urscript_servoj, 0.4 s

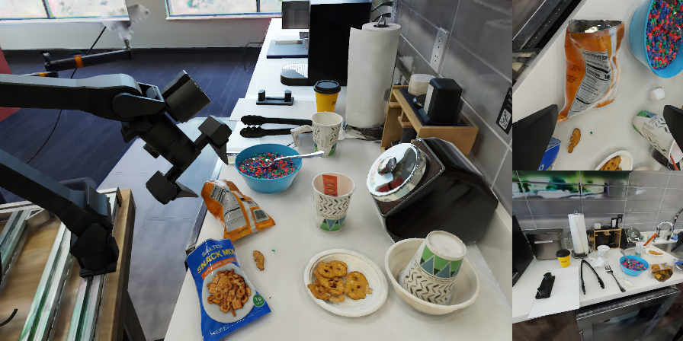R joints 9 55 41 -45 -10 -103, 235 66 146, 46 24 -85, 78 34 52, 86. Camera 218 -527 556, 16 81 -56, 98 -22 -4
servoj([0.1563, 0.9642, 0.7117, -0.7873, -0.1688, -1.7903])
rq_move(1)

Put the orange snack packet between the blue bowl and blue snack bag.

halt
